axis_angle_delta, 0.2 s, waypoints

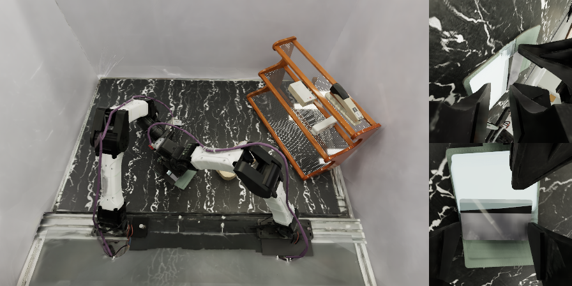R 220 113 27, 30 41 -86, 81 -58 1, 85. L 283 149 31, -41 -67 -62, -30 -54 79, 22. Camera -179 -40 931, 51 0 -86, 1 -100 1

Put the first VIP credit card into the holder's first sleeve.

right rotation: -0.13 0.99 0.10 0.2; gripper: 8.2
left gripper: 2.2
